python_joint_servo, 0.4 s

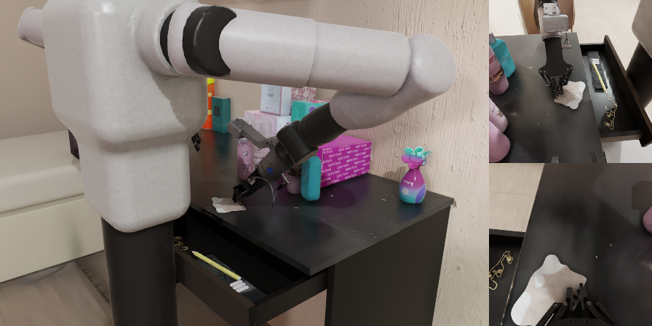R joints 81 35 -119 -106 59 13 13, 292 79 13, -5 70 -71, 100 8 1, 8. L joints -41 95 68 -104 -45 -15 -68, 271 271 108, -4 -75 -66, -100 4 0, 43. Camera -311 -697 411, 60 74 -30, 78 -63 0
right.servo_j([1.417, 0.605, -2.084, -1.851, 1.035, 0.221, 0.230])
right.gripper.move(0.008)
left.servo_j([-0.713, 1.664, 1.178, -1.813, -0.785, -0.266, -1.180])
left.gripper.move(0.043)

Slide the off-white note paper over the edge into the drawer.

right.servo_j([1.364, 0.656, -2.105, -2.037, 1.000, 0.295, 0.089])
left.servo_j([-0.713, 1.661, 1.178, -1.801, -0.784, -0.268, -1.180])
left.gripper.move(0.044)
